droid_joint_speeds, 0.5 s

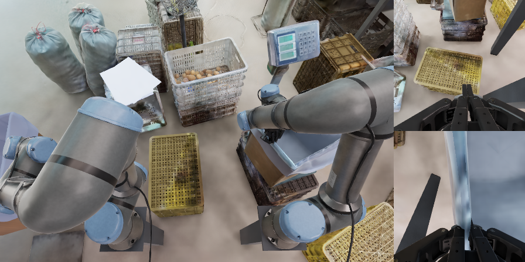R joints -73 -116 -124 -57 84 -10, 382 -358 707, -40 -23 -89, 46 -89 3, 6. L joints -17 -79 -139 -86 72 151, 253 408 852, 15 -59 -79, -96 -28 3, 2. Camera -81 3 1733, 47 1 -88, -1 -100 -2

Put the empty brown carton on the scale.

[0.00, -0.02, -0.01, 0.03, 0.00, 0.00, 1.00, 0.00, 0.00, 0.00, 0.00, 0.00, 0.00, 0.98]
